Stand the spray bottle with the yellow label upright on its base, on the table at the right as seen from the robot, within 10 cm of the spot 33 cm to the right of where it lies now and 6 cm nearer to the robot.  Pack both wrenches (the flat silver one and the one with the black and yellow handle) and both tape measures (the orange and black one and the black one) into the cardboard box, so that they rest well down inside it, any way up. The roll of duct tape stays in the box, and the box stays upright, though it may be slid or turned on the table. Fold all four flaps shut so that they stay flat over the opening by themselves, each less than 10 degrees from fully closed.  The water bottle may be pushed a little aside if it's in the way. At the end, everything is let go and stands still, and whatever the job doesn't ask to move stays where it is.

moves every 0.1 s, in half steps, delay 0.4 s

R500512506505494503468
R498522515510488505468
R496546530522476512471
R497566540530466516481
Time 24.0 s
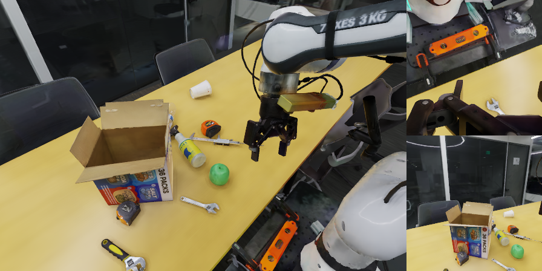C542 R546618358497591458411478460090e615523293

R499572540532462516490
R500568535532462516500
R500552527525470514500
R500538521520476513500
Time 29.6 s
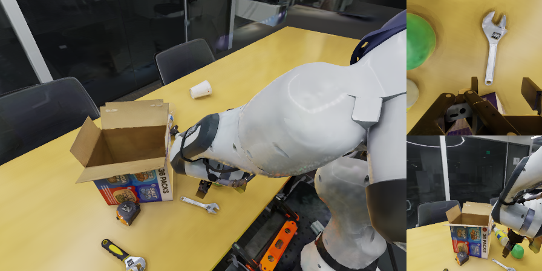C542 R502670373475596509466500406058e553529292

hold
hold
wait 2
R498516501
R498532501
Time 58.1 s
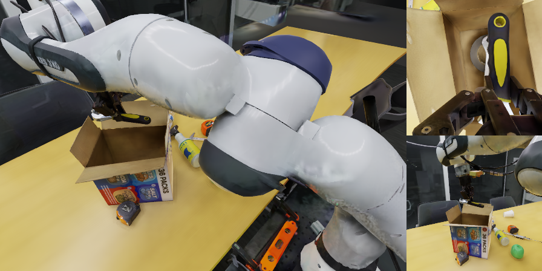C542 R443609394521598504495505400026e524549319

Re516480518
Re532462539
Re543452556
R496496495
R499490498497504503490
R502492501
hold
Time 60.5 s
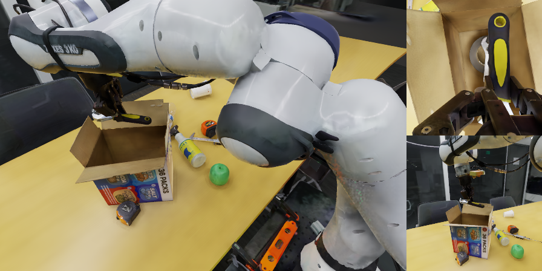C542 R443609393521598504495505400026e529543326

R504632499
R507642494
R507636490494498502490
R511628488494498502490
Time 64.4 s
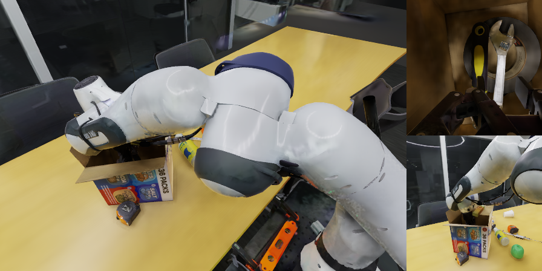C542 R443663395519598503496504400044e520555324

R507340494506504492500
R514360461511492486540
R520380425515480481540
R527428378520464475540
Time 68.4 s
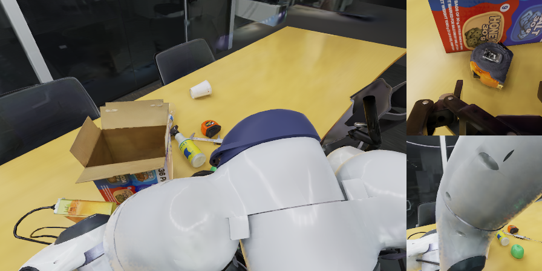C542 R436676349506570571600500493089e526556288

R504500499
R504500499
R504500501
R504500501
R504502501
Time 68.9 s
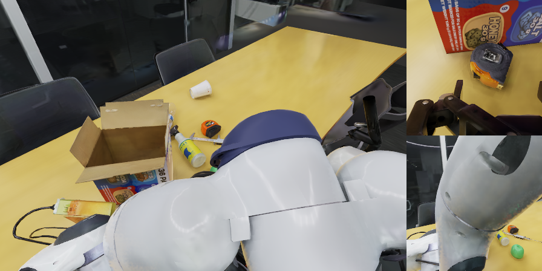C542 R436675349505569572600500493089e526556288

R504502499
R504502499
hold
hold
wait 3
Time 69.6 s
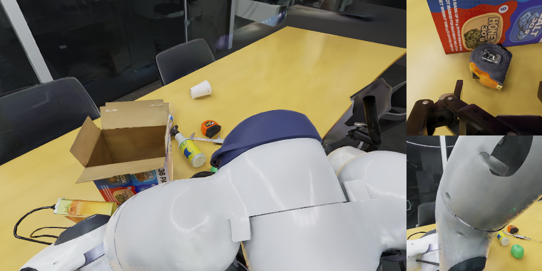C542 R437675349506569572600500492089e526556288

R498512513500502500500
R495526526500504500500
R494550550500506500500
R490570567498506501500
R488580572
R486584567
R485574550
R483562534
R480544516
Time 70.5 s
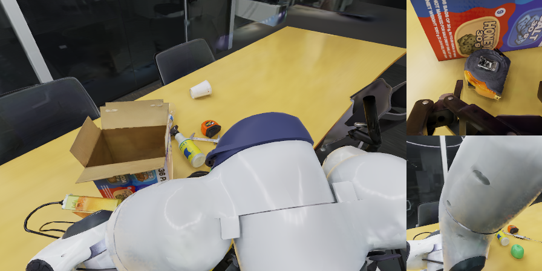C542 R439679355508569572599499490089e524558289

R478530504
R479522498
R480520497
R482520497
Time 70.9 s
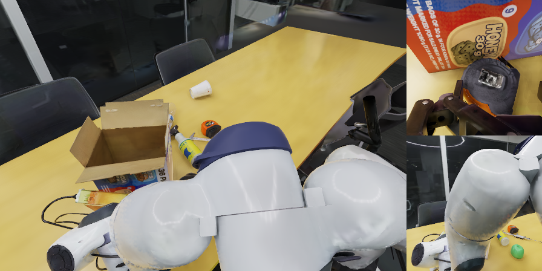C542 R440688364509568572599499489089e520564292

R483520499
R485520498
R490516501
R494510500
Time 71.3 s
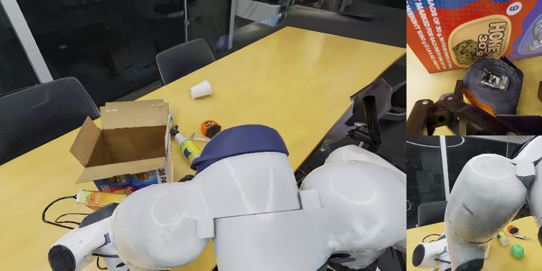C542 R439688365509568572599499489089e519565292

R498504501
hold
hold
R501496498
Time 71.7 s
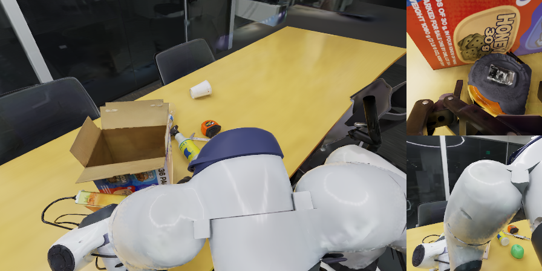C542 R437691364508570571599500489089e518566293

R502496499
R502496499
R502498499
R502498499
R502496499
R502496499
R502496499500502500460
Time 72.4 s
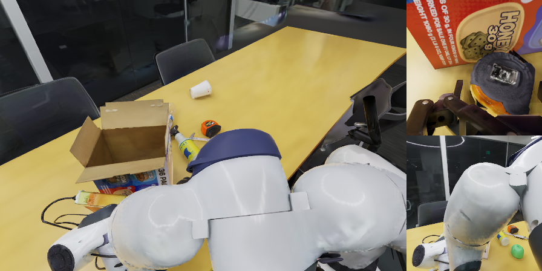C542 R437691364508570571599500489089e518567293

R502496499500502500460
R502496499502500499460
R502496499502500499460
R502496499502500499460
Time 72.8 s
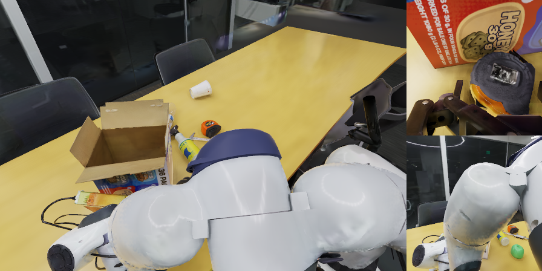C542 R437691364508570571599500489088e518567293

R502496499502500499460
R502496499502500499460
R502496499
hold
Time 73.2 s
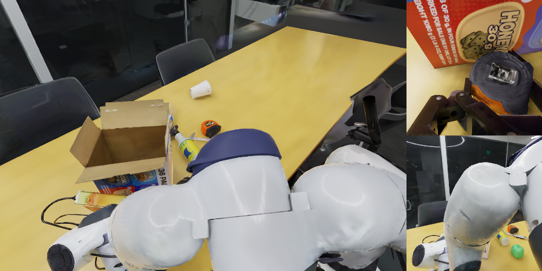C542 R437691364508570571599500489072e518567293

R502496499
hold
R504484484
R504474472
R514446440499506502490
R522422410497512505490
R543404383493532512490
R561396368490552517490
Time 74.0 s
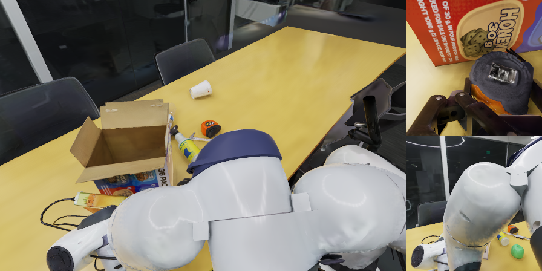C542 R437691363508570571599500490072e519566292

R573392372488568524490
R574388383488576529490
R567382408488580531490
R560376428491584532490
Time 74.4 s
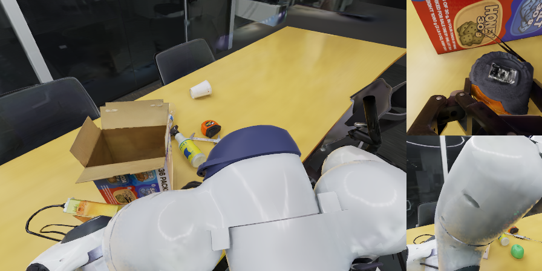C542 R438681350511570570598502482072e523560288

R549368452493584533490
R538362466494584535490
R526354482496584537490
R519350492498586536490
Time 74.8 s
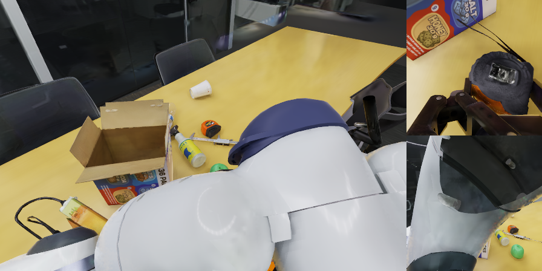C542 R448665330526576560585512448072e532549286

R511348509500586535490
R504348520500586535490
R497356538500586535490
R492362552500586537490
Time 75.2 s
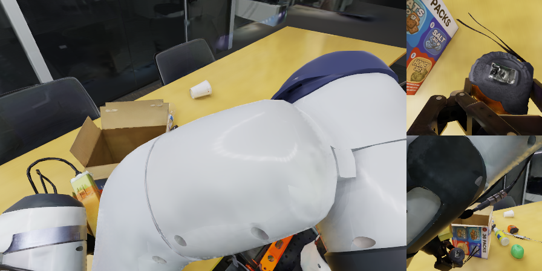C542 R454644325535583544554521418072e540538290

R484374575502586535490
R479382592500586535490
R470398617500584535490
R463410636500582535490
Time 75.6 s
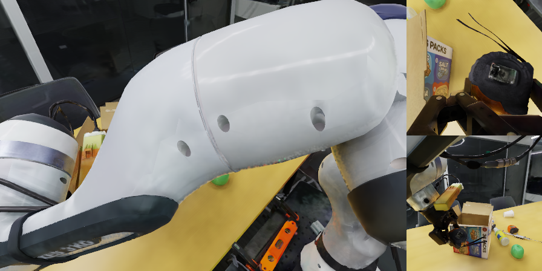C542 R455622329536589529512526404072e546531298

R458426650499578534490
R454438655501574531490
R447452661502570529490
R440462667503566526490
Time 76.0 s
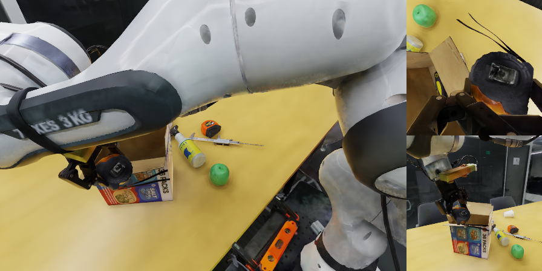C542 R453605344528595514468523408072e549527306

R437472664507560523490
R436476658508558521490
R440482638507550517490
R445484618508542512490
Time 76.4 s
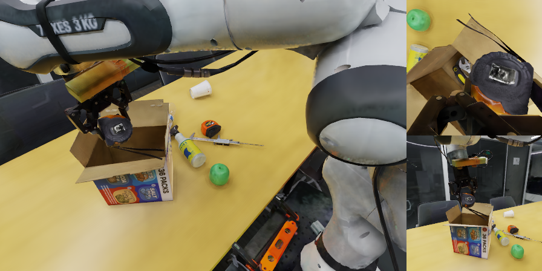C542 R450596367515599501434511426072e547527314

R453488589507532508490
R459490566506526505490
R466496539507518502490
R471498521506512500490
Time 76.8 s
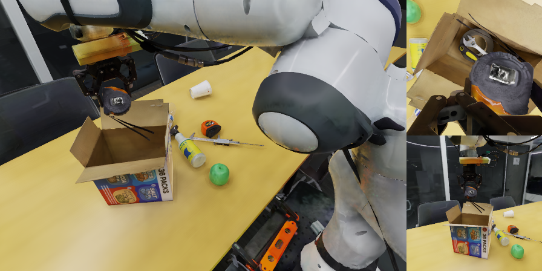C542 R445592390503600497416501446072e540533322

R476500511504508499490
R479500506504506499490
R482500509504506499490
R484502511504506501490
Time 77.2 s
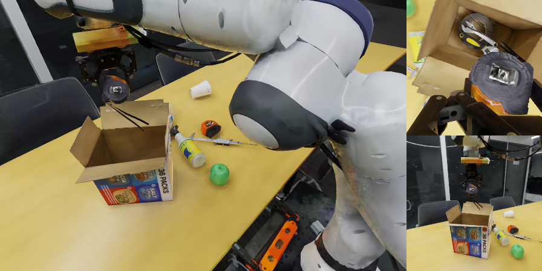C542 R442590399500600498411499455072e535537327

R486502510
R490502507
R493502504
hold
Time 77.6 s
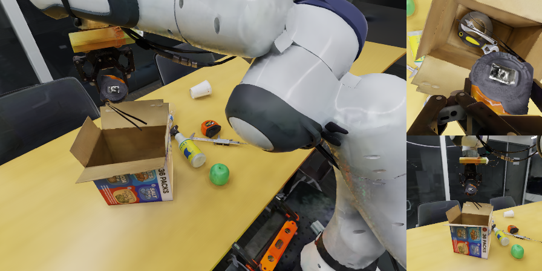C542 R440590399500600499410500456072e534538327

hold
hold
hold
hold
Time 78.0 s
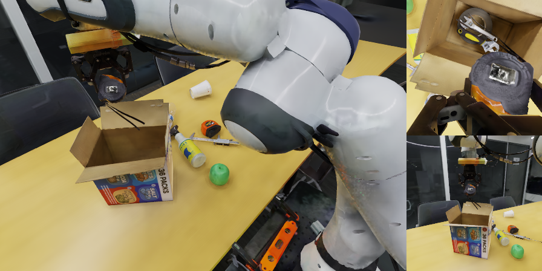C542 R439590401500600500409500458072e533540328

Re483516484
Re464534471
R504500501
R503502503505496496490
R501504502505496496490
hold
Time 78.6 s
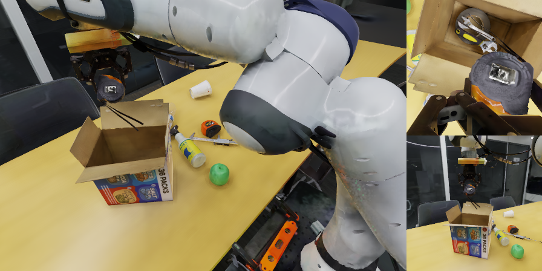C542 R438590400498600499409498459072e532540327

R504492501
R504490501
R502492499
R501496498
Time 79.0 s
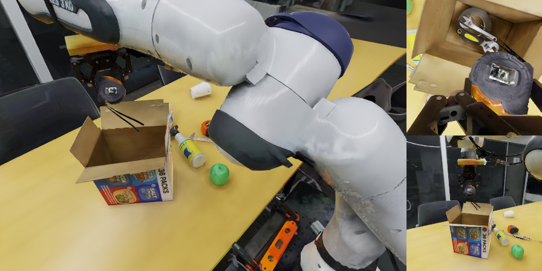C542 R438591400500600501409500458072e528543324

hold
hold
hold
R499518498
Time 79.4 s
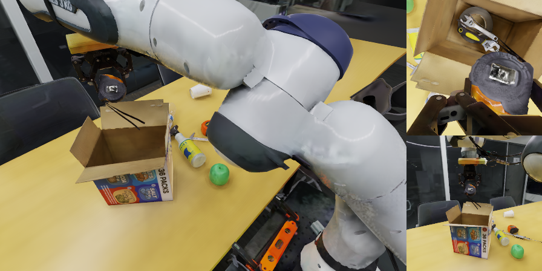C542 R439590401500600501409500458072e528544324

R499536498
R500576500
R497608505
R496634509
R498646509
R500648508
R500646506
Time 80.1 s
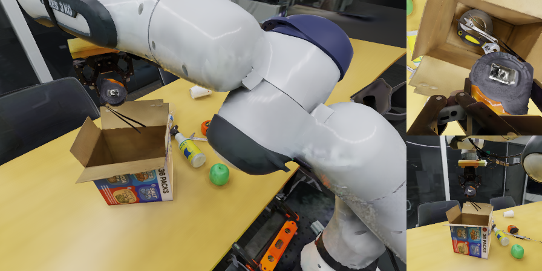C542 R439595400501600500409500458072e527544322

R502636506
R501628504
R501620504
R501614504
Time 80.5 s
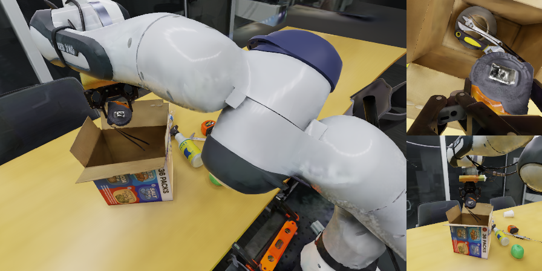C542 R439615401501600500409501458072e525548318

R503610503
R503610503
R503610503
R502610506
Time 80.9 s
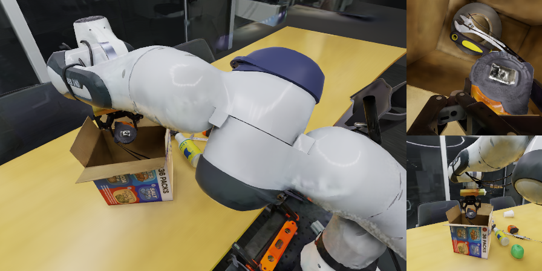C542 R439634401501600499409501458072e521553315

R502598508
R503588510
R501564510
R501544510
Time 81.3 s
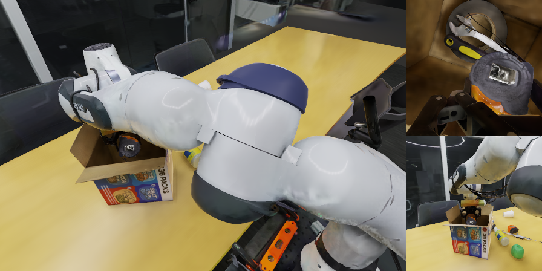C542 R439649400501600499409501458072e519557314

R501524510501500504518
R500514508501500504518
R498508509501500504518
R500508506501500504513
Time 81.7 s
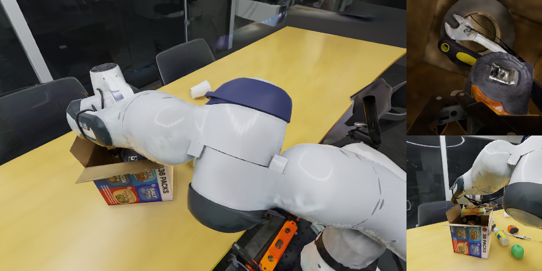C542 R440661400501600500409501458072e516562314

R500508506
R500508506
R501510504
R502510499
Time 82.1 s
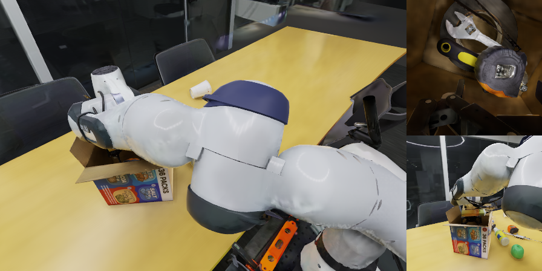C542 R440663400501600500409501458088e516563314

R503508495
R504504493
R504500493
R505496494
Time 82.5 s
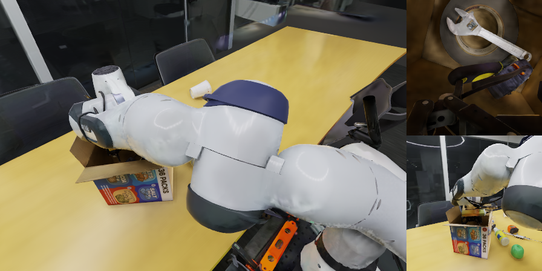C542 R439663402500600501409501458090e516563315

R503496497
R504496499
R504498499
hold
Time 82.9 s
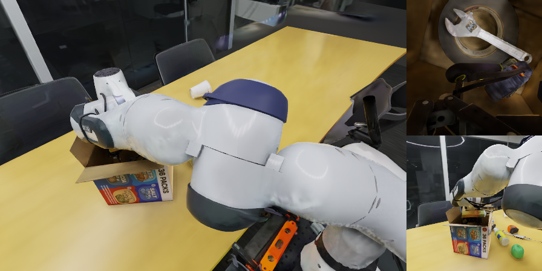C542 R439664401500600500409500458090e516563315

hold
hold
R502480499
R502460501
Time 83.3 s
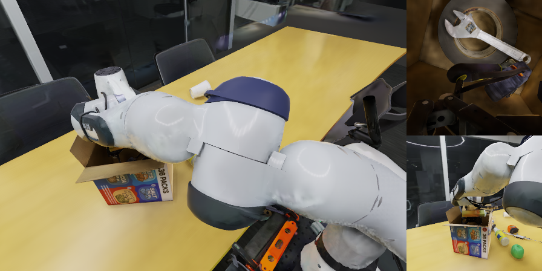C542 R439664401499600500409499458090e516562315

R502414501
R507376502
R508346498
R507332494
R504328493497506497500
R502330493497506497500
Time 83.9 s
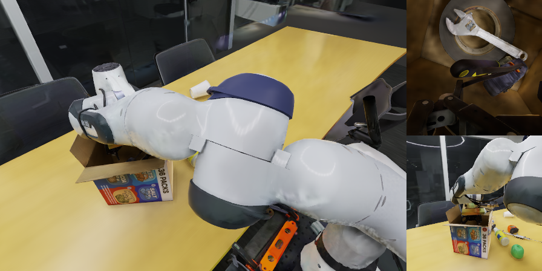C542 R439659401499600501410499457090e517560315

R513338515497514497500
R523346537496524495500
R545382583496542493500
R562414621495556491500
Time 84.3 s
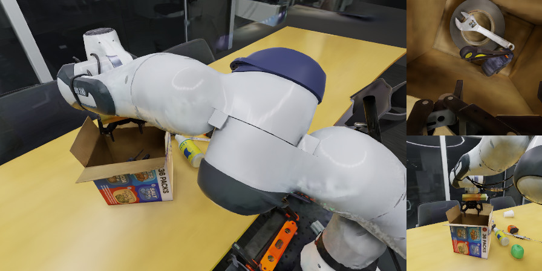C542 R440635401498600500410498456090e523551315

R576450647495566491500
R581472656495570489500
R577500650494572487500
R569524644494574487500
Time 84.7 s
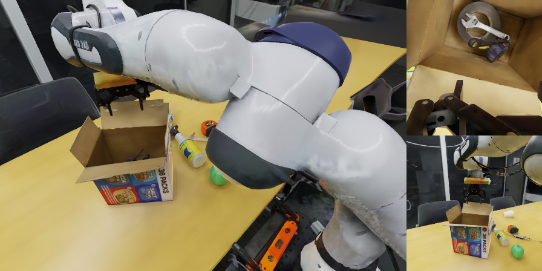C542 R445614408497600498406496467090e527545320

R565566629497570484500
R563598617499566482500
R555634588500558479500
R549656569502550479500
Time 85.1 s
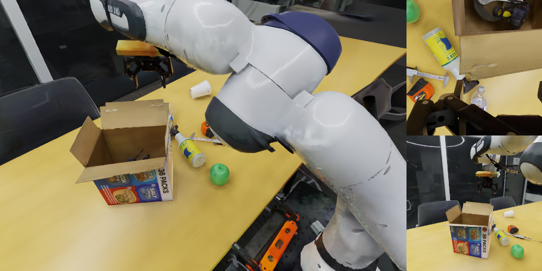C542 R461608432497600495400497502090e528547335

R549662563505542480500
R558662564508536483500
R575652570507532490500
R589640578509530495500
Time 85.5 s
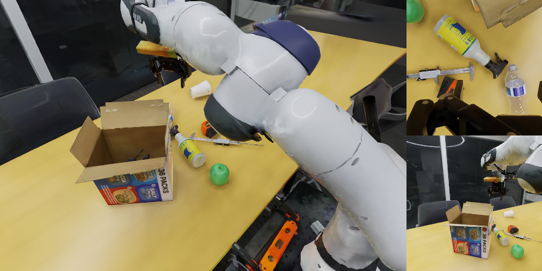C542 R475621450500600493406503534090e527554347

R600624585508528500500
R607614590507526504500
R605600590506520507500
R603590589507516508500
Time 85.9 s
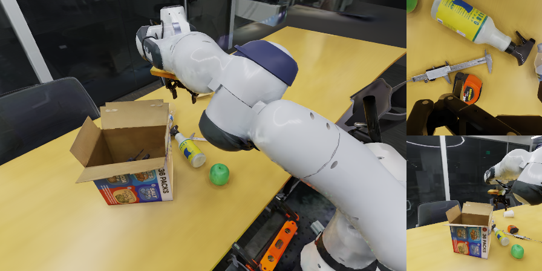C542 R486644459507600494413509549090e524564352

R587576579507512508500
R572564569506508507500
R549550552504504505500
R529540542
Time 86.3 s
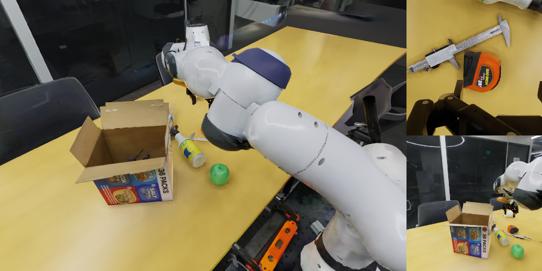C542 R505660472504600497421505561090e525570358

R508528527
R494520521
R486516517
R484514515
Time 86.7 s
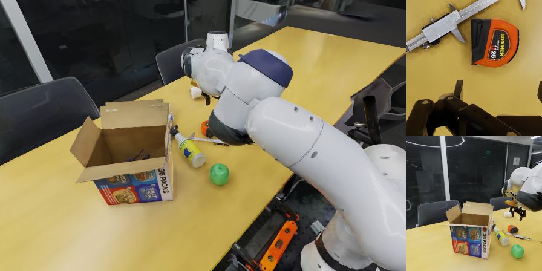C542 R518668481501600499424501565090e528573365

R486516517
R488516516
R492514515
R497512511
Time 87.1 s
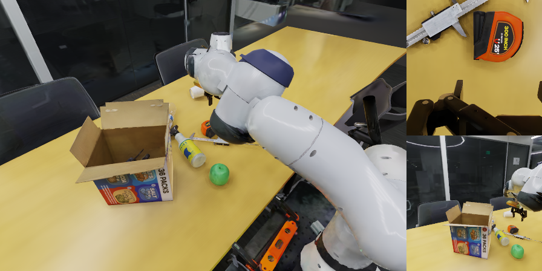C542 R520669482500600499424501565090e529574367

R500506508
R501500504
R500496500
R501494498
